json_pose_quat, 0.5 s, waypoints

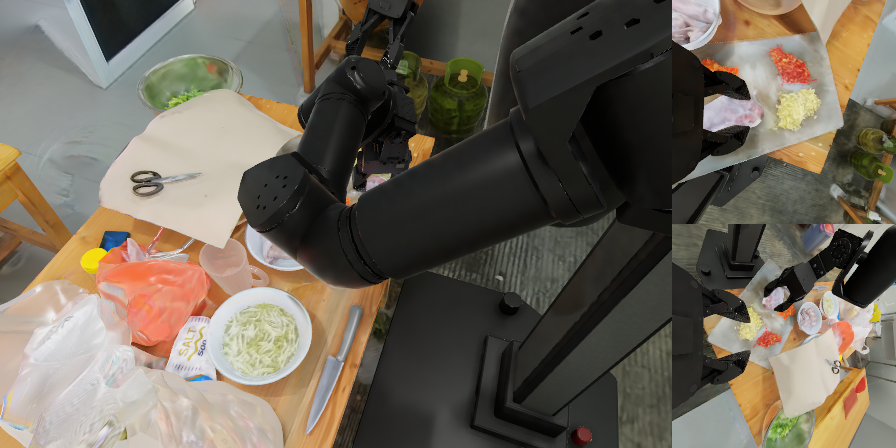R 339 -253 178, 21 58 -79, 94 -34 1, 54. L 253 -98 31, 11 -26 -96, -92 -39 0, 45. Camera 115 524 715, 21 -58 -78, -94 -34 0
{"right": {"position": [0.339, -0.253, 0.178], "rotation": [0.186, -0.772, -0.544, -0.269], "gripper": 0.054}, "left": {"position": [0.253, -0.098, 0.031], "rotation": [0.078, 0.824, -0.549, 0.120], "gripper": 0.045}}

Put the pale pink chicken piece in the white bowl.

{"right": {"rotation": [0.185, -0.773, -0.544, -0.269]}, "left": {"position": [0.253, -0.100, 0.024], "rotation": [0.082, 0.823, -0.549, 0.117], "gripper": 0.060}}
